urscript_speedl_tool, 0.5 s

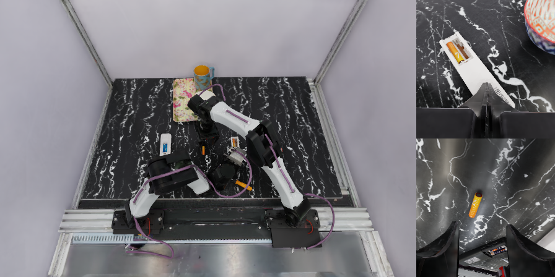R -22 904 503, -12 99 8, 95 9 30, 55. L 114 920 438, 51 21 84, 85 8 -53, 0. Camera 958, -1 86 50, 100 1 0

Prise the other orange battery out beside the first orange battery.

speedl(in_tool([-0.011, 0.067, -0.012, 0.08, -0.13, -0.68]), a=5) # right
rq_move(113) # right
speedl(in_tool([0.000, 0.000, 0.000, 0.00, 0.00, 0.00]), a=5) # left
rq_move(255) # left
